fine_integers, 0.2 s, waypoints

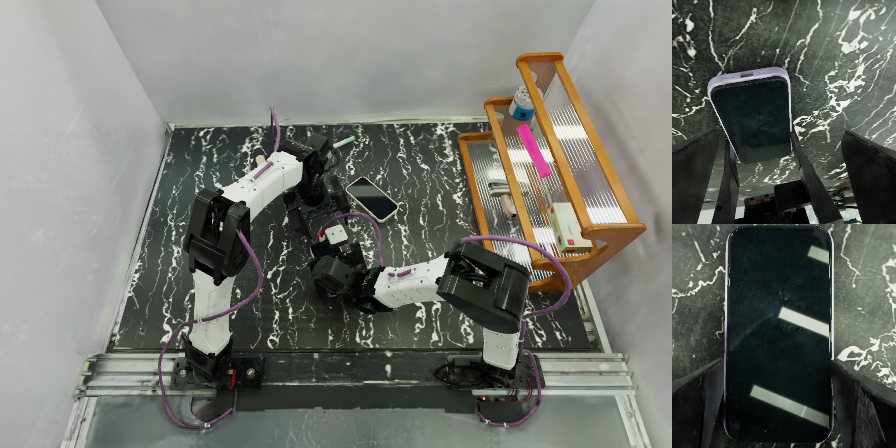R 238 42 19, 72 28 -63, 37 -93 1, 75. L 337 64 81, 5 -18 -98, 33 -93 18, 91. Camera -183 15 958, 51 3 -86, 0 -100 -3
23779,4219,1916,-26546,-5196,-12679,7494,33735,6432,8075,29141,4952,216,9120

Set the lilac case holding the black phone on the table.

24145,4425,1312,-26740,-4952,-12869,9098,31554,8002,6082,30024,5343,-1325,9120
